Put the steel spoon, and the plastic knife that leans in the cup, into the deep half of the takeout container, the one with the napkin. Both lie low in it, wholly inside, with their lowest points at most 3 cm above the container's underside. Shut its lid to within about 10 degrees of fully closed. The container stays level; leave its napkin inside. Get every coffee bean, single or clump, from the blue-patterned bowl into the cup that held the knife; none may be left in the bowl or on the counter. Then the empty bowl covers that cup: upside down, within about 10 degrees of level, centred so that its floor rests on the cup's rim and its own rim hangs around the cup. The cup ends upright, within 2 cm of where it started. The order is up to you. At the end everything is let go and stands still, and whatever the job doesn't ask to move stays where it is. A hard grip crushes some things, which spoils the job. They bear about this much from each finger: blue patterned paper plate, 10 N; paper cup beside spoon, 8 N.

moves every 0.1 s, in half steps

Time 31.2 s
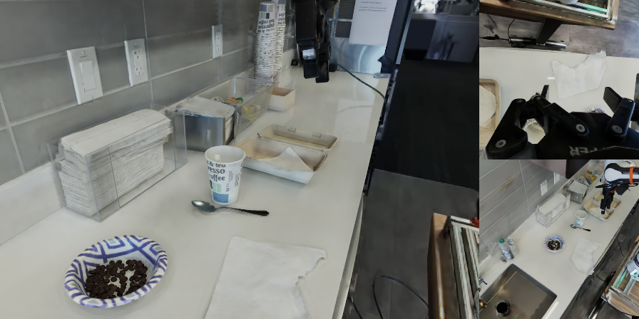C527 R533532378510593465460472413087e613434327

R482508509498482512490
R466518518495464526490
R448526527493450535484
R439530529490444541491
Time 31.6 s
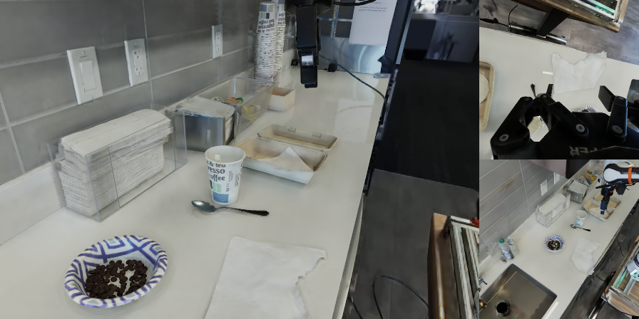C527 R529534380506594465478467408071e611434329

R437532533490442543483
R432528536489440545490
R429526539491440545483
R429524541491438545491
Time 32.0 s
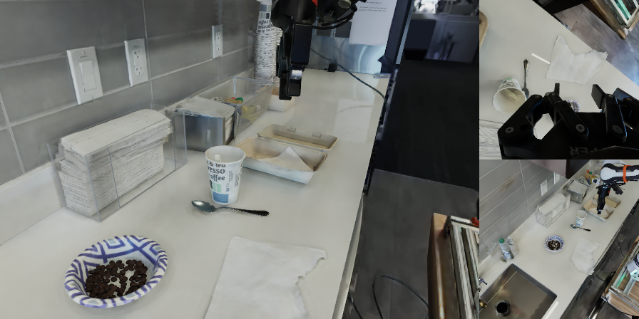C527 R521539383497592461513461409051e605434333

R429526541492438543483
R427526541494438544491
R426528543494438544490
R426528543493438546500
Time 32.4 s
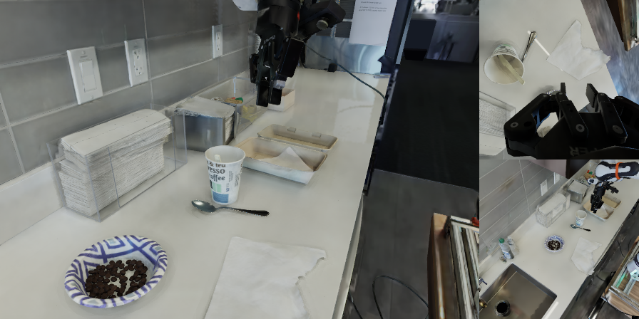C527 R513543387490589455548465420037e595435338

R426528545493438546500
R428528543491438545500
R431526542492436543500
R433524540490436543500
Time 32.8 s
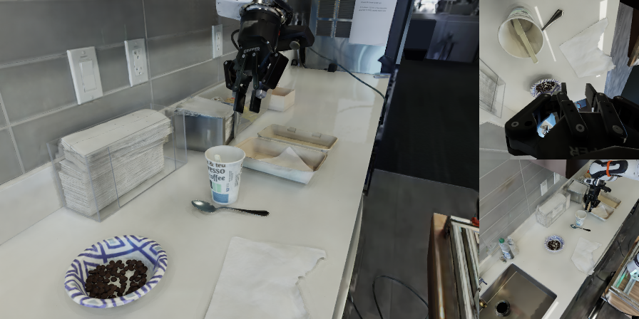C527 R503548392485585449576477440035e583439343

R435522542490438541500
R437522543488440540500
R444518538489446537500
R449516533490452533500
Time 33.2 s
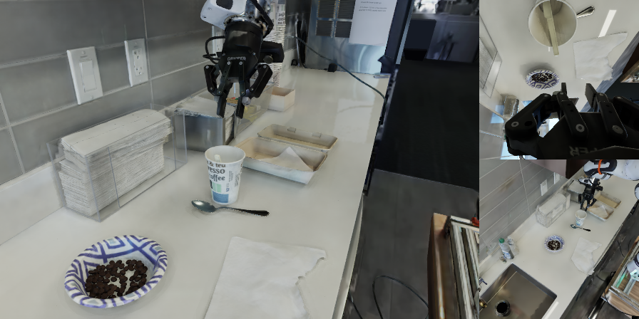C527 R496552396485580442593491464035e572445349

R459508525491464525500
R468502520492474519500
R477494514493484513500
R484490509494490509500
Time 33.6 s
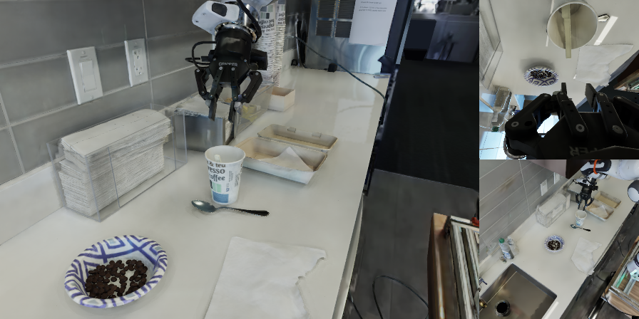C527 R493554398487579440597498476035e567449353

R489486506495494507500
R491486502495496507500
R491488502495496505500
R494488501493498505500
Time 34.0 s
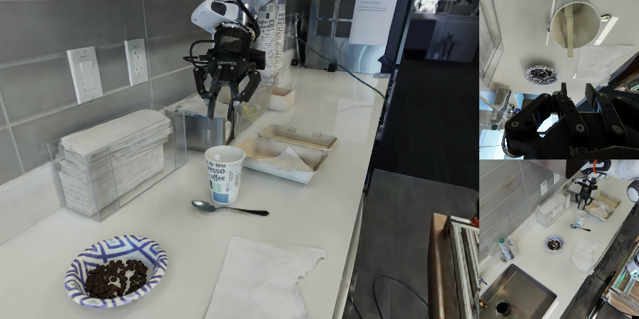C527 R492553398487578439597499477035e566450354

R493490503495498505500
R495496503
hold
hold
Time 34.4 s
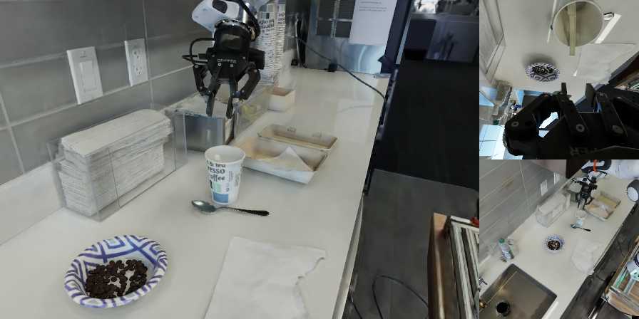C527 R491552399485577437598500478035e566450355

hold
hold
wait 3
R504528503500504498500
R507556507
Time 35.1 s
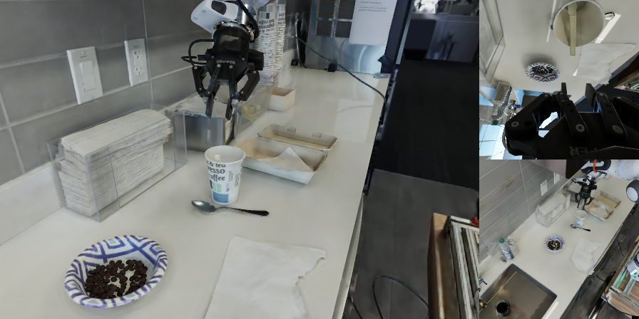C527 R491553399486576437598500478035e566451355

R508584510500508498500
R508604514502510500500
R503608496504510501500
R498602479504508501500
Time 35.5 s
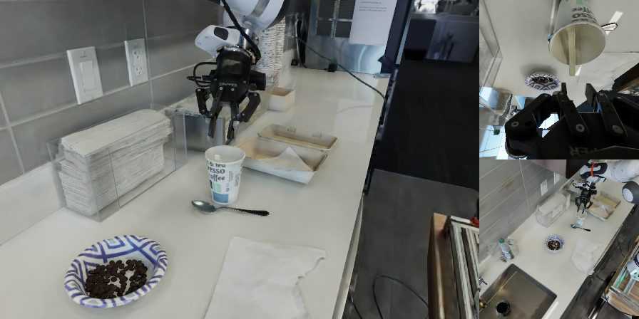C527 R492566400484576437597499475035e562454358

R495576473
R495552473
R498530481
R498520487506502501500
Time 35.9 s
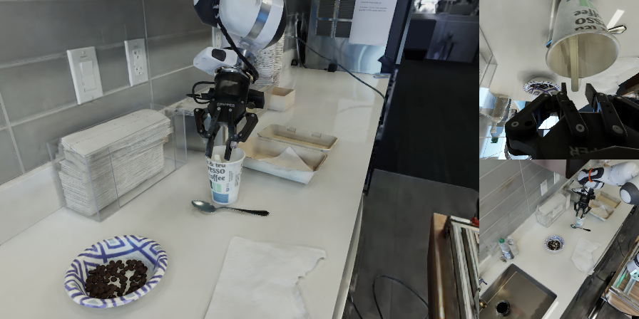C527 R491574396484575436596498474035e560456358

R500514490506502501500
R500514490506502501500
R502516492506502501500
R502516492506502501500
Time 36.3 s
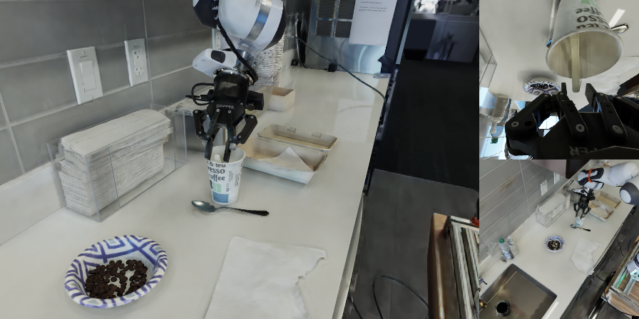C527 R490575395484575436596498474035e560456358

R503514494506502501500
R503514494506502501500
R503512496506502501464
R503512496506502501464
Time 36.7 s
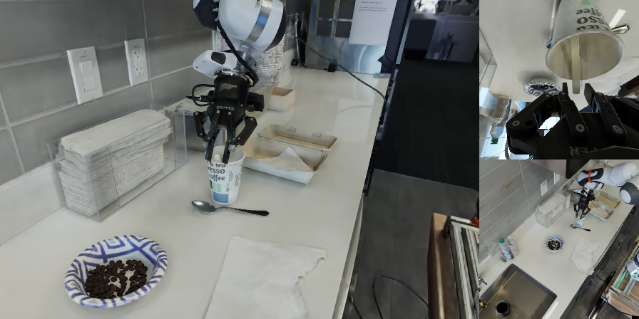C527 R490576395483575437596499473027e560456358

R503508494506500501467
R503502494504500501477
R503496496502500500486
R504494499502500500489
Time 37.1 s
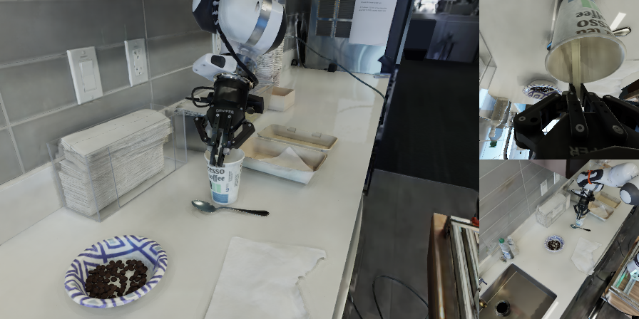C527 R490577395483577438596500473011e560456357

R504494499500500500489
R504494501500500500489
R502496500
hold
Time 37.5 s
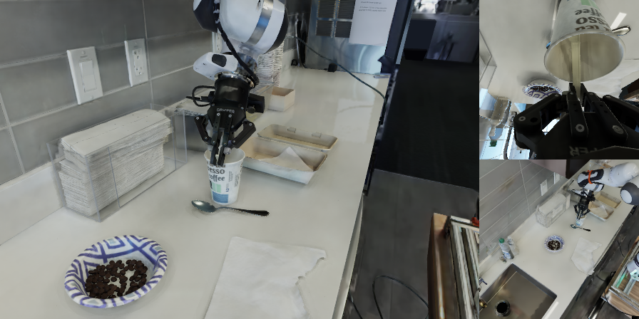C527 R491576394483577438596500473011e560455357

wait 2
R501490496
R502478492
R502444480
R504414470
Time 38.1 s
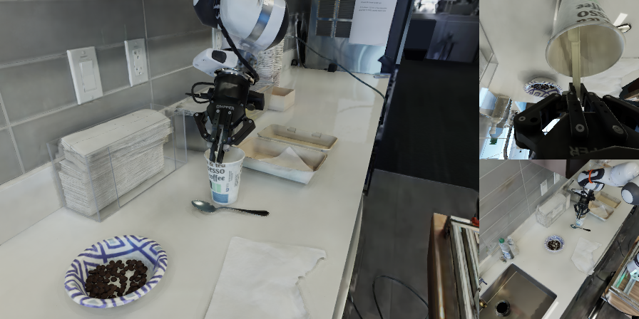C527 R490573394482577439596501473011e562454356

R505378462
R510352457
R513340456497502493490
R515338456497502493490
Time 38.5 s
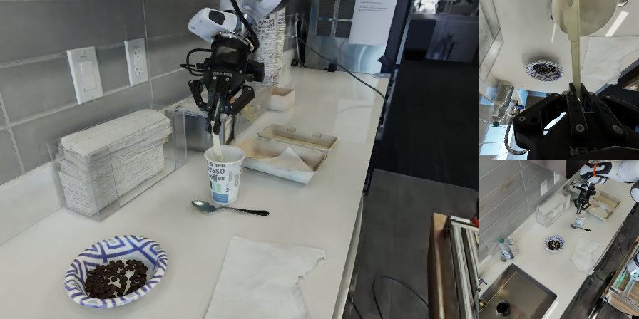C527 R489554389481577439596503474011e570446350

R517386467497502493490
R517436477497502493490
R517478487498502491490
R516504493498500489490
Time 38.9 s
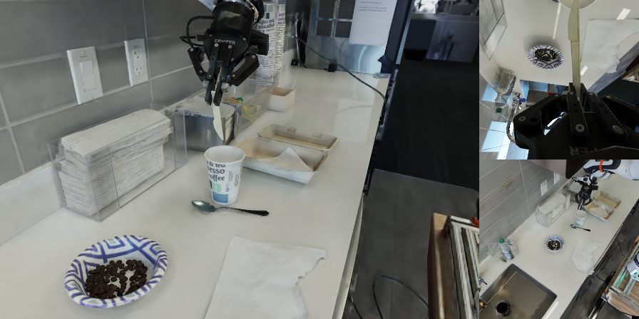C527 R490542386480577439596504473011e577442346

R511508496498500489490
R508504500498500491490
R504500501497500493490
hold
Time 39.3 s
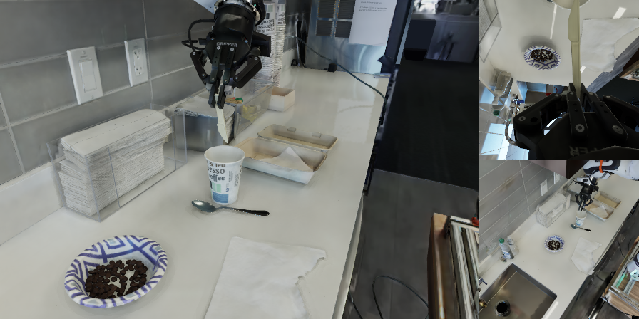C527 R491543385482577438596501473011e577442346

R499500504
R497500507
R495500507
R495500507
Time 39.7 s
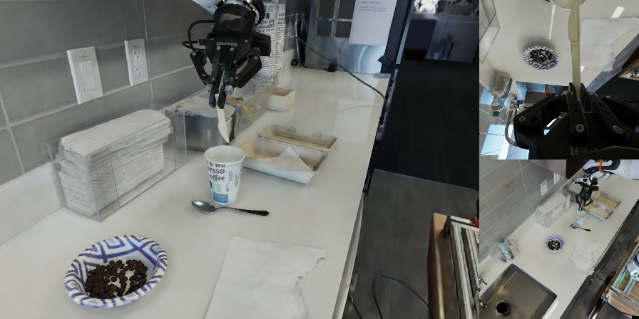C527 R491543385483576438596500473011e576442346

R497500506
hold
hold
hold
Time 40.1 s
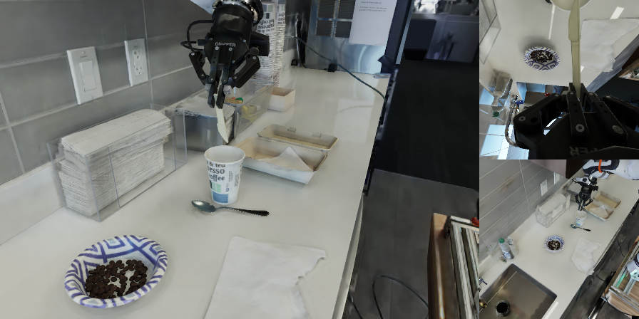C527 R491543386483577438596499473011e576442347

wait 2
R508502520506520489490
R516506544510538480490
R520510563516554470490
R523510572519560467490
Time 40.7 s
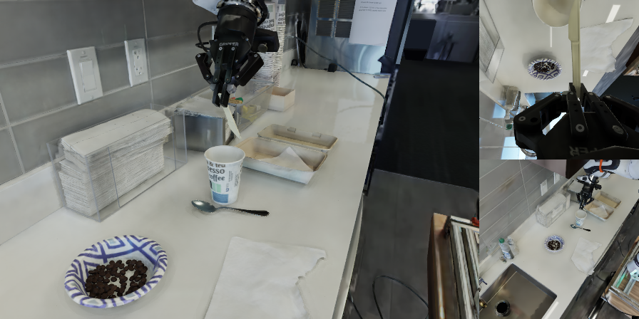C527 R493544392483581443590490458011e576442347

R525512570521564467490
R525514568521566467490
R528524567521566467490
R528532565521566467490
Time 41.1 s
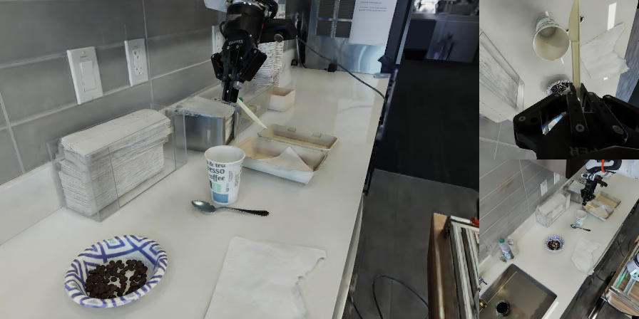C527 R497547405483588457569479431011e577442347

R530542567521566467490
R527550568521564465490
R528562575521564465490
R525574580521564465490
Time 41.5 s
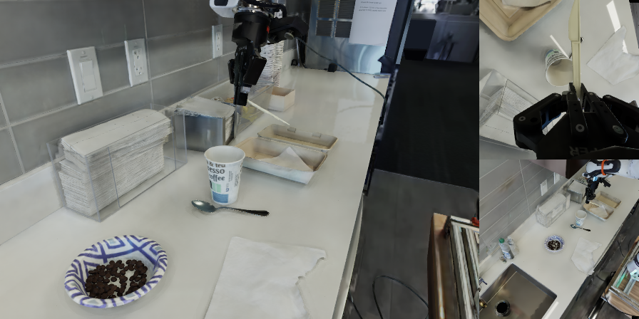C527 R502551414487594468543476413011e577442348

R526586585521564465490
R526592589521564463490
R522592594521564463490
R519590600523564464490
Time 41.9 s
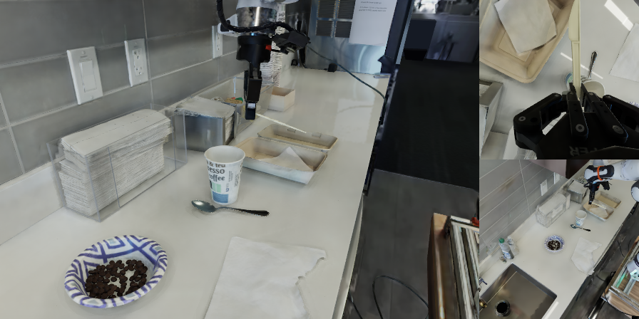C527 R508565428498598479503479402011e569448351

R517590601523562464490
R517588603524562462490
R515590599521558463490
R514592596521554465490
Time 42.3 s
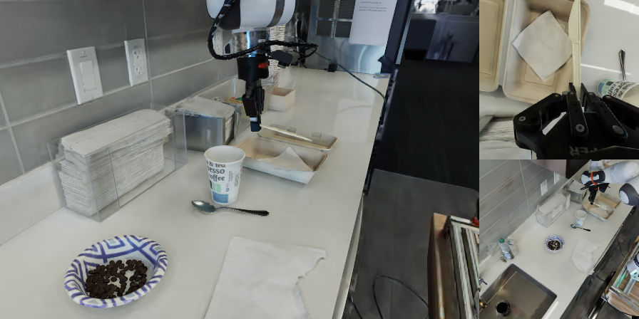C527 R513577440511598486469490405011e558457357

R508600575518540473490
R503606556514528480490
R497606536508516489490
R493602525507510497490
